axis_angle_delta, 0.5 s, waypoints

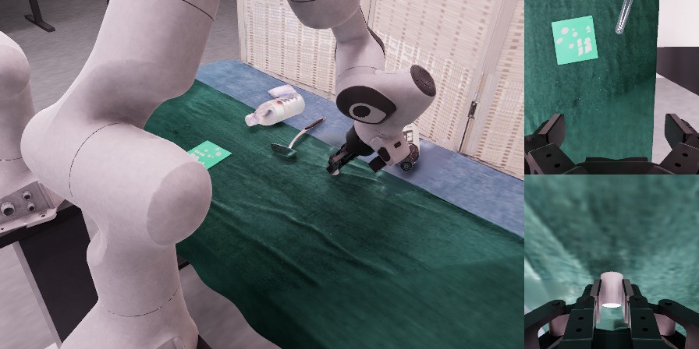R 581 -133 36, 0 54 -84, -100 0 0, 17. L 325 245 311, -2 -1 -100, -100 0 2, 85. Camera -159 -675 639, 55 60 -57, 74 -68 0

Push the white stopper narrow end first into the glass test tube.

right position: -0.2 1.0 0.5; rotation: -1.00 0.02 0.00 31.4; gripper: 0.0
